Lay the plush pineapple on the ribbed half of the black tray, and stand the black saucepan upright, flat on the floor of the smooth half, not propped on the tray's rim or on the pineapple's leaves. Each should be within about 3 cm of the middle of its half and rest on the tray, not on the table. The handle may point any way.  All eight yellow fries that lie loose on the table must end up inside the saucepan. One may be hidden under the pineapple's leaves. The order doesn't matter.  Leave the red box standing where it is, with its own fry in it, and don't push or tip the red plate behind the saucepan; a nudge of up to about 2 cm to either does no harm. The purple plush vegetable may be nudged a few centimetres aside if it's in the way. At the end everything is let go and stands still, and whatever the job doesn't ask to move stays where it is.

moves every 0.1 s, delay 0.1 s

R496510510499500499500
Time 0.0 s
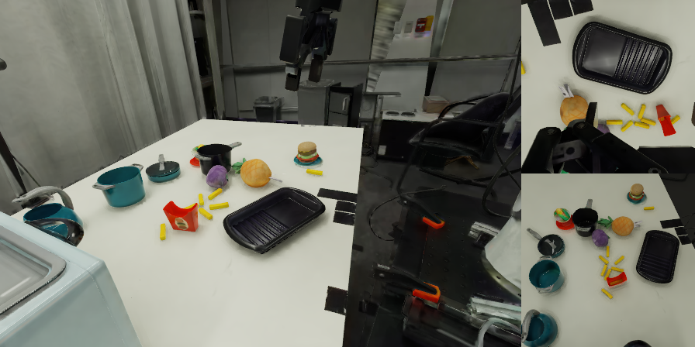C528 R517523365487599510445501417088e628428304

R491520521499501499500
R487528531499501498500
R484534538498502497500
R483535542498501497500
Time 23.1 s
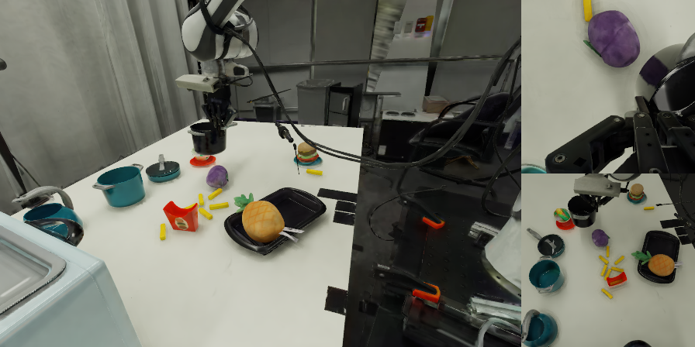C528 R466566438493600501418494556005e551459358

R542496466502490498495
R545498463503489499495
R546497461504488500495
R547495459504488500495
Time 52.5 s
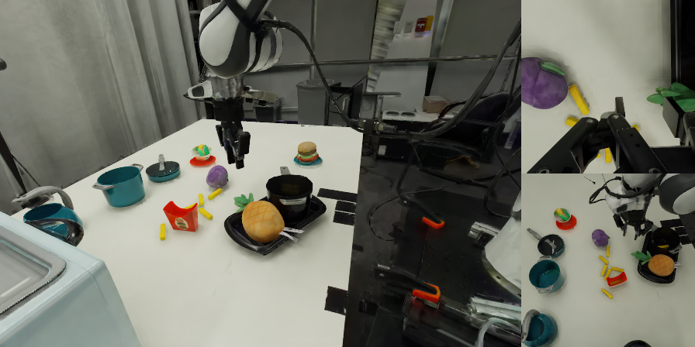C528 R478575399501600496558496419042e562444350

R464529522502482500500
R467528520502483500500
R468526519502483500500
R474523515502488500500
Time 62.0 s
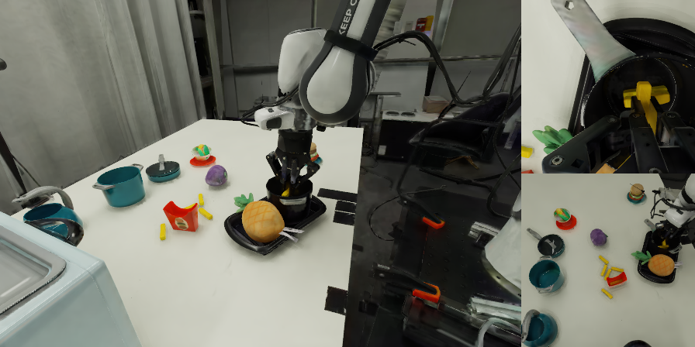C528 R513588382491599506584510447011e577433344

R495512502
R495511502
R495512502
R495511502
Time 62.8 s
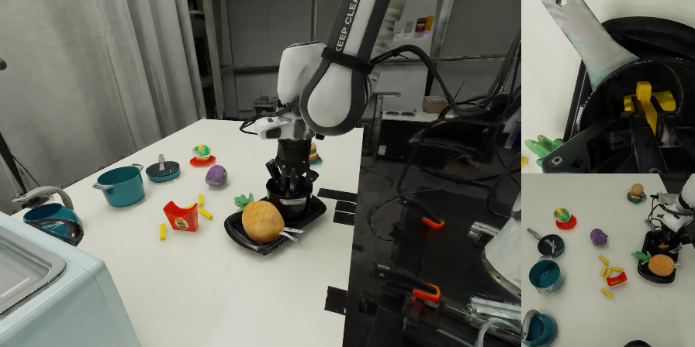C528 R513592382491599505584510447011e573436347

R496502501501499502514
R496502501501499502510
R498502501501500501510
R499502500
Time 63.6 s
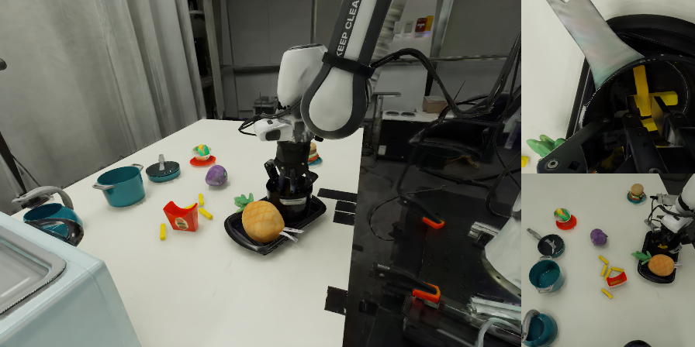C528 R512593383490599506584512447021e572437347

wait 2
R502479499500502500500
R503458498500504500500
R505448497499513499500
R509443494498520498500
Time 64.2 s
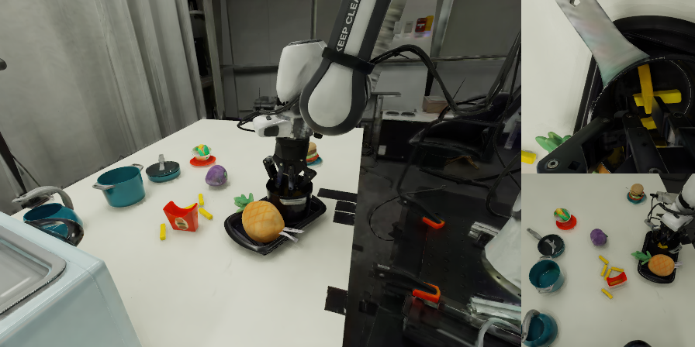C528 R510589384489599507582513445021e574435345

R509446492498526498521
R508452491497528498521
R500462491497529498518
R491471494496529498509
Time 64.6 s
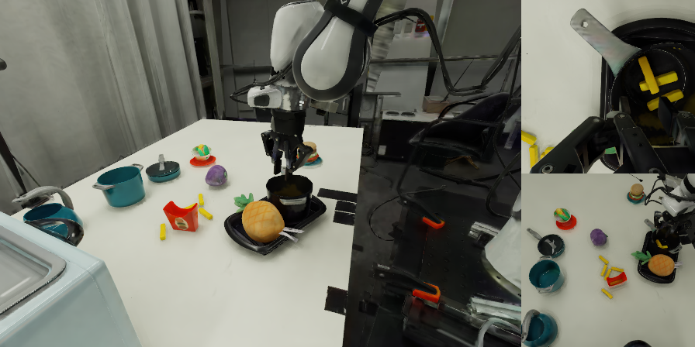C528 R509575385491599510567513427038e582429338

R481481498496529498500
R474489502496529497500
R470497505496529497500
R468503507496529497500
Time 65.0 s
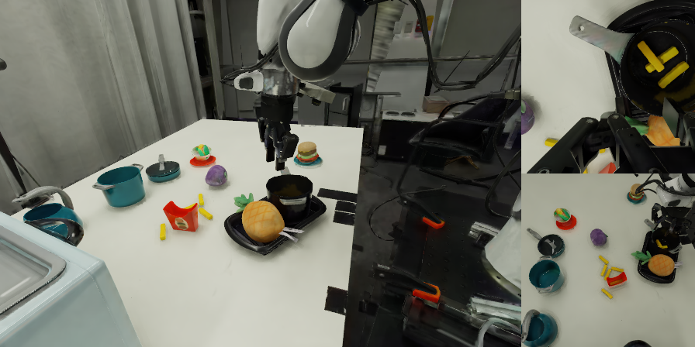C528 R504569385494599510542512410042e583429335

R467509509496529497500
R467511511496529497500
R467512512496528496500
R467512512496528496500
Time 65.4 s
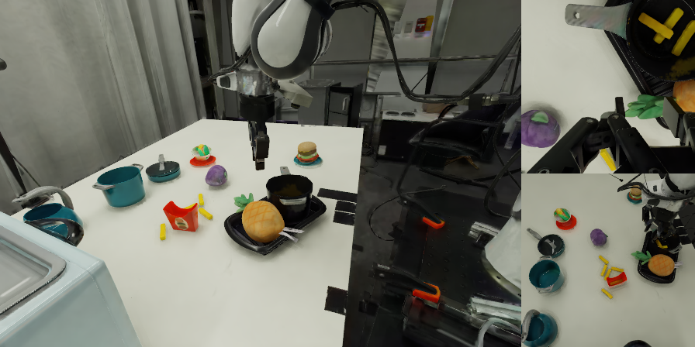C528 R494570388496600509514509401042e577432339

R467513512496528497500
R466513511496529497500
R466514510496529497500
R466514509495529498500
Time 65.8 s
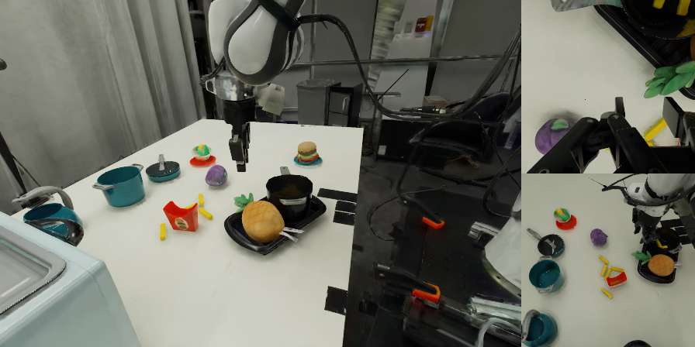C528 R484573392499600508485508401042e568437343

R465514508495529498500
R466515507495529499500
R465515506495529499500
R465515506494529499500
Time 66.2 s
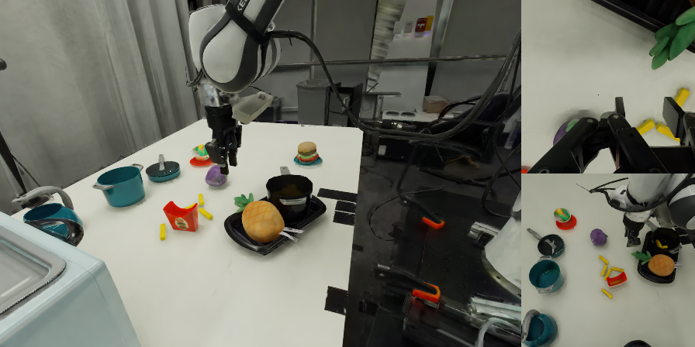C528 R474576396500600507457507410042e561443346

R465515505494530499500
R465515506494530499500
R465517506494529499500
R465518506494529499500
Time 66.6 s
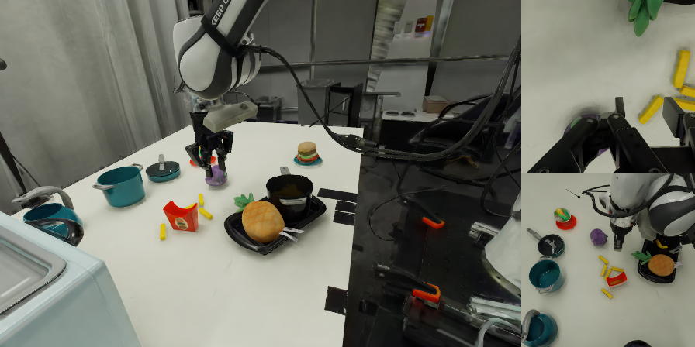C528 R465580399500600506433504426042e553451348

R467521505495529500500
R468524504495529500500
R474529502495529500500
R478531500494529500500
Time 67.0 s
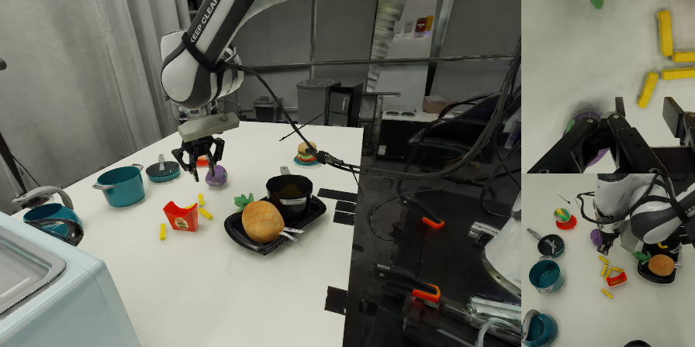C528 R456585402500600504414502448042e546459350

R486525499495521500500
R491523497495513499500
R494520496495508499500
R496518495495505500500
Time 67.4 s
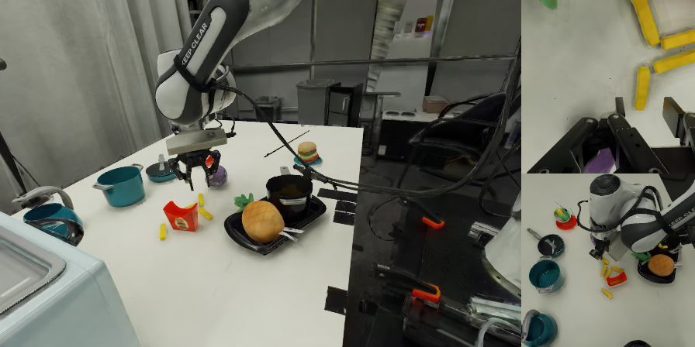C528 R452593403500600504406501466042e542467350

R497517495496504500500
R497515495496503500500
R497513496496503501500
R496512496496502501500
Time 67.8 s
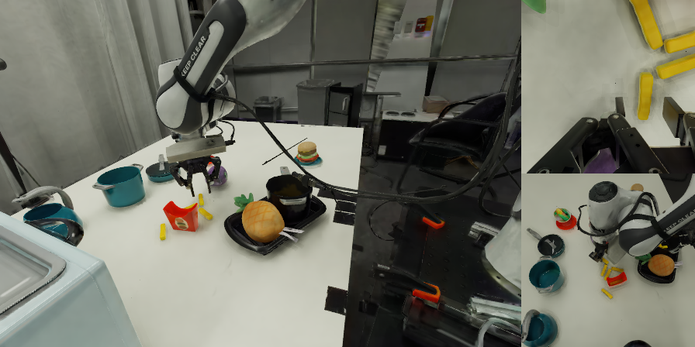C528 R452598403501600503405502469042e540470351

R496511496497502501500
R496511496497501501500
R496510496497501501500
R496507496497501501500
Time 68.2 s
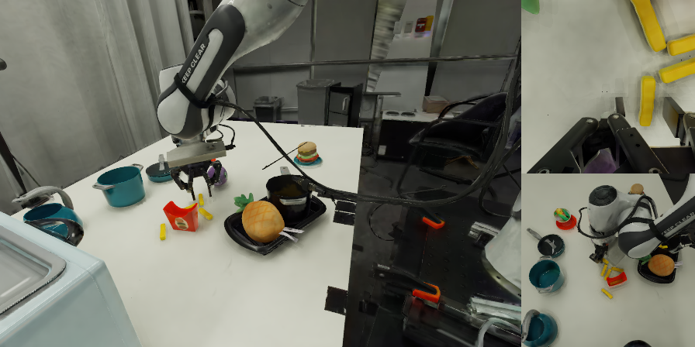C528 R452601403501600503405502469042e539472351

R496505496497501501500
R496503496497501501500
R496502496497501501500
R496502496497501501500
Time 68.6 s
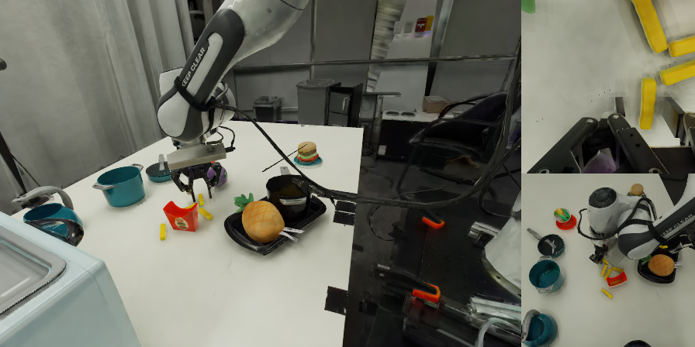C528 R452602403501600503405502469042e539473351

R497502496497501501500
R497502497497501501500
R499501498
hold
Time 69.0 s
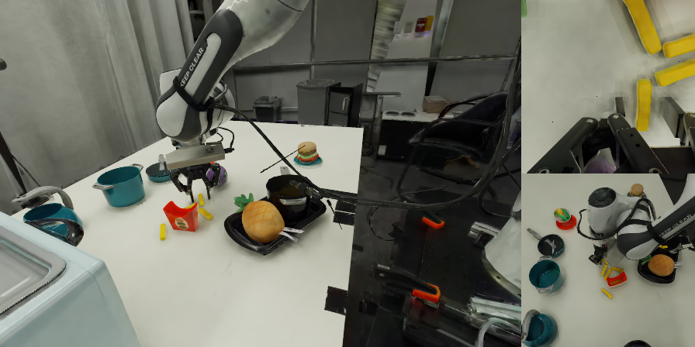C528 R451602402500600501404501471042e539473351

hold
hold
hold
R502499499
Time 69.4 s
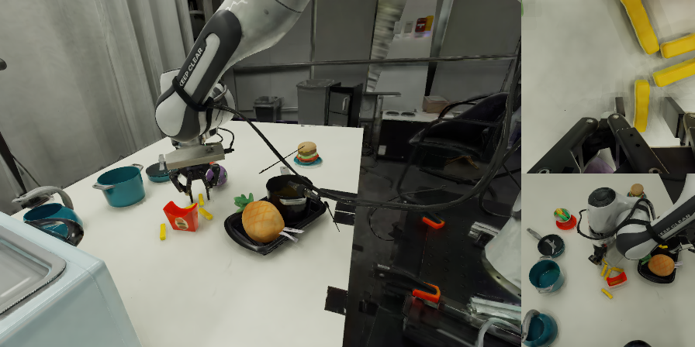C528 R451602402500600500404500471042e539474352

R502499499
R502499499
hold
hold
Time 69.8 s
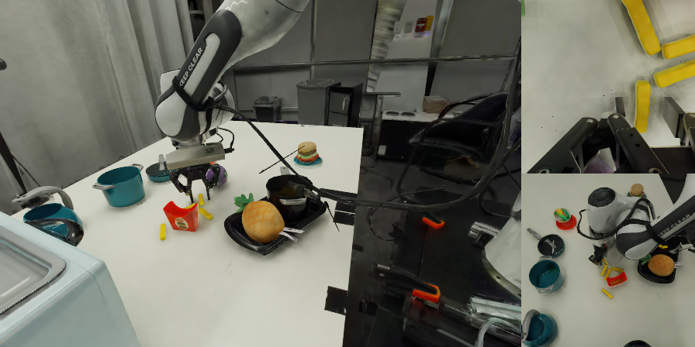C528 R451603402500600500405500470042e539474352

hold
hold
R500499500500500500460
R500499499500500500460
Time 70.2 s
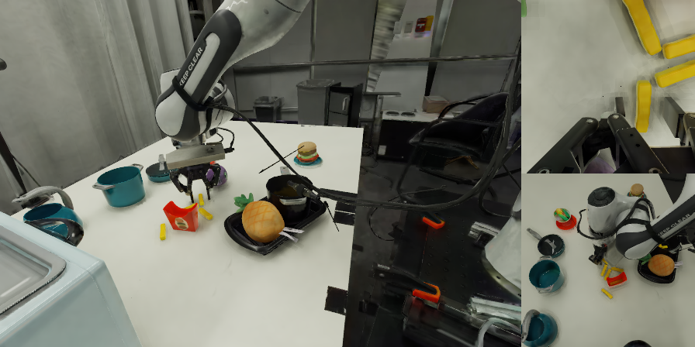C528 R451602402500600500405500470041e539474352

R500499499500500500461
R500498499500500500471
R500498499500500500481
R500498499500500500489
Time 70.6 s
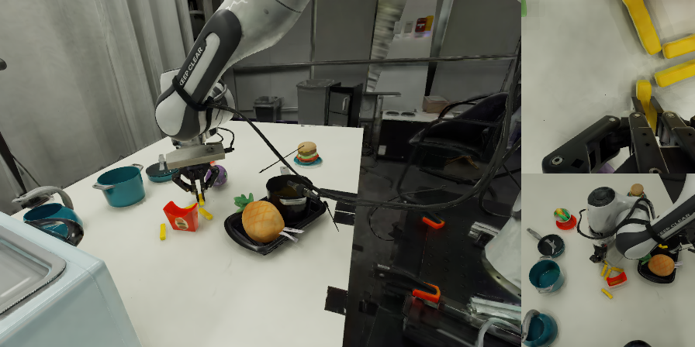C528 R451602402500600500405500470011e539473352

R503480498500502500489
R506461497500504499489
R520449492500508499490
R535443488501512498490
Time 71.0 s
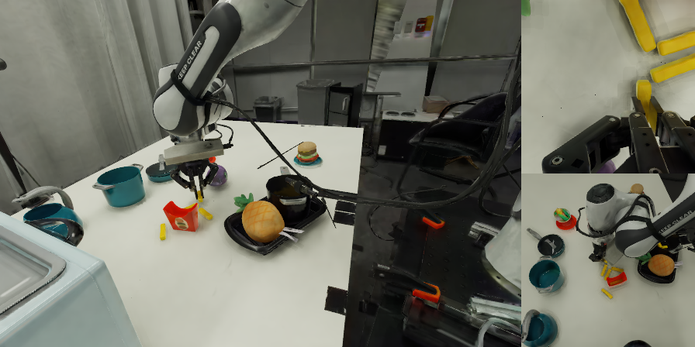C528 R451598402500600500404500471011e540471351

R549452483501514497490
R556463478501514496490
R549476479501511497490
R549481479501510497490
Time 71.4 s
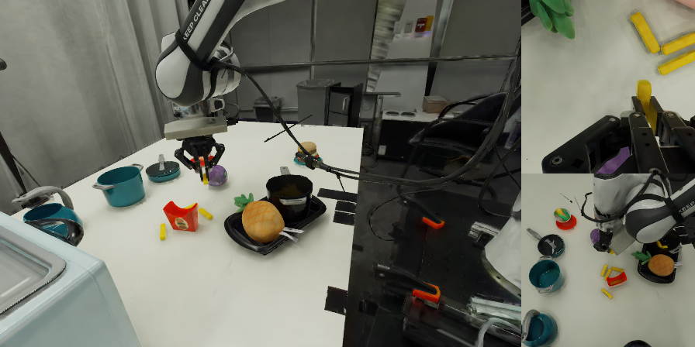C528 R459584400502600500402502481011e546458347

R549482480501511498490
R541485485502509499490
R543483484502510499490
R545482484503511499490
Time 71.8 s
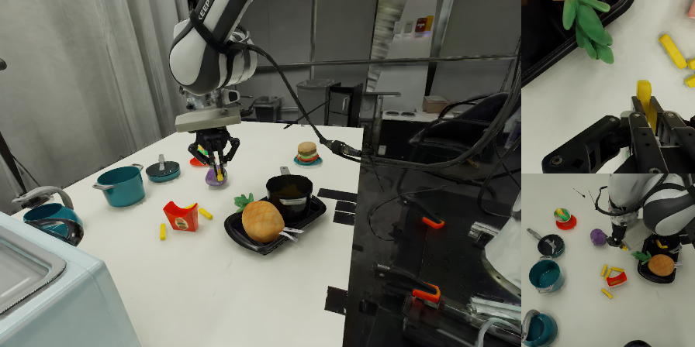C528 R470579396506600498401505489011e552449344

R537486486503509500490
R540486485503509500490
R543485485503510500490
R536489489504508500490
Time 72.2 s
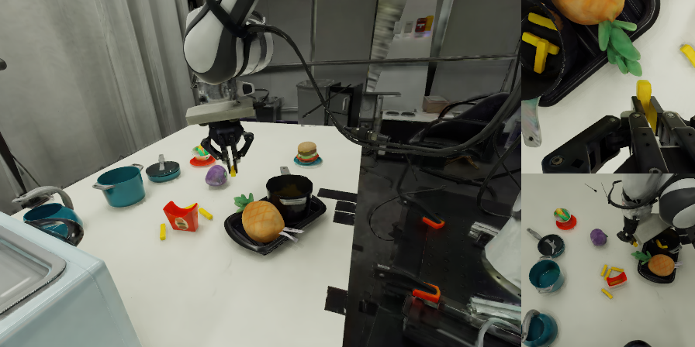C528 R480575392508600496400508497011e559443341

R540489488504509500490
R543489486505509500490
R535492489505507501490
R539494487504508501490
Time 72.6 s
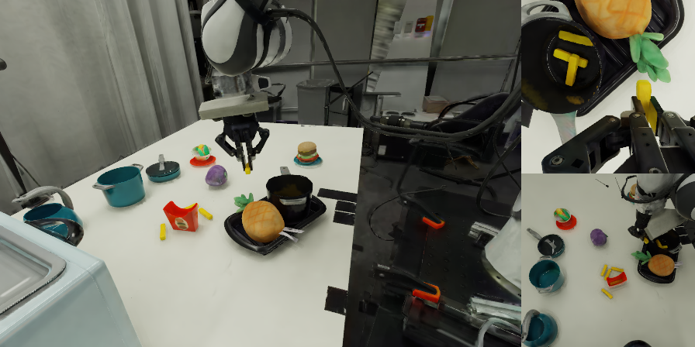C528 R490572389509599496401510505011e565438338

R542495486504509501490
R548498485504510500490
R552500483504511500490
R549509483504511500490
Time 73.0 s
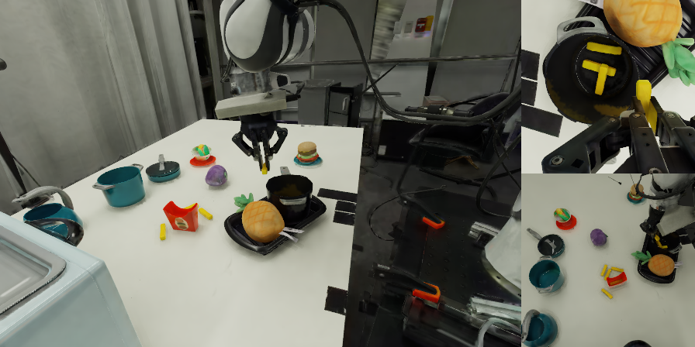C528 R501572385511599495402511513011e572433336

R545518483504511500490
R533529487504511500490
R522535492504510500490
R512532496504508501490
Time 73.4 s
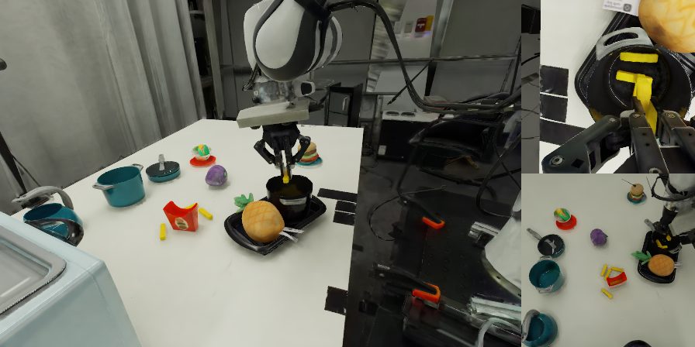C528 R513577381512599494404514523011e576431335

R506531499503505501490
R502529500503504501490
R501527500503503502490
R499524500502502502490
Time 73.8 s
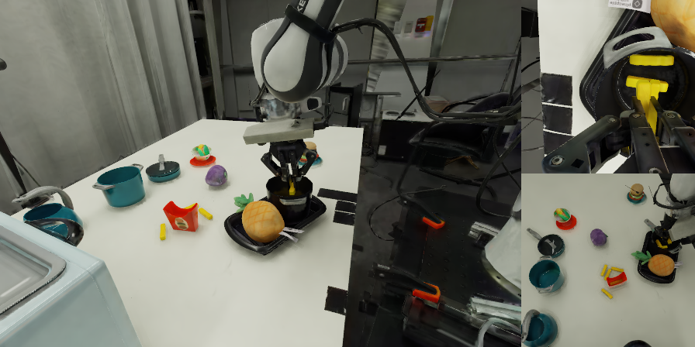C528 R516584381513599495405514527011e572433336

R499520499502502502490
R498517498502501502490
R498513499502501502490
R497513500502501503490
